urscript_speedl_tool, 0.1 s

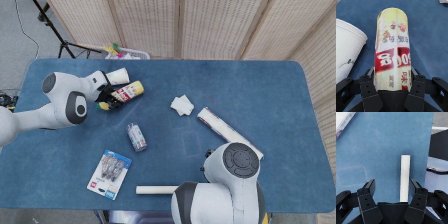R 137 723 63, 0 100 0, 2 0 -100, 60. L -228 843 412, 46 85 26, 50 0 -86, 54. Camera 877, 0 93 37, 100 0 0

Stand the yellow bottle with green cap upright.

speedl(in_tool([0.000, 0.000, 0.000, 0.00, 0.00, 0.00]), a=5) # right
rq_move(74) # right
speedl(in_tool([0.067, 0.000, -0.088, 0.06, -0.38, 0.21]), a=5) # left
rq_move(211) # left
